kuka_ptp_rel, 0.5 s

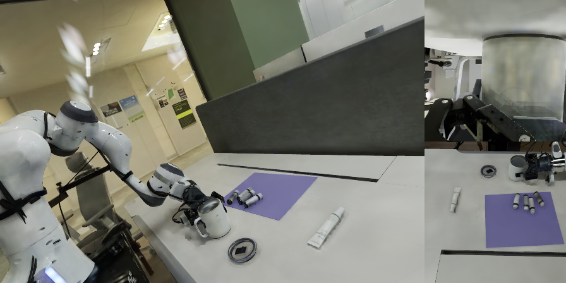R joints 64 70 -36 -115 -19 124 146, 422 -54 54, -9 -95 -29, 100 -9 0, 85. Camera 169 -671 429, 49 85 -19, 76 -53 -39

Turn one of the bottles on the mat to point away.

PTP_REL {A1 1.70, A2 -1.33, A3 0.13, A4 0.49, A5 1.32, A6 -2.17, A7 -0.34}
GRIP(88.6)
